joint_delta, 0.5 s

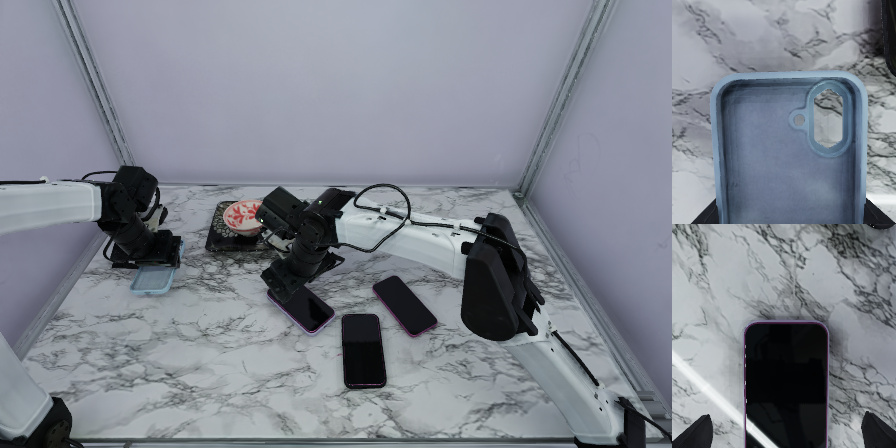R joints 58 141 131 -59 7 12, 314 74 76, 30 26 -92, 71 -70 4, 85. L joints -6 98 65 -39 -2 -8, 370 365 65, 33 1 -94, 4 -100 0, 75. Camera -180 -1 645, 76 -1 -65, 0 -100 1

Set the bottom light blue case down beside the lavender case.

R499478465486494496459 L500500500500500500490
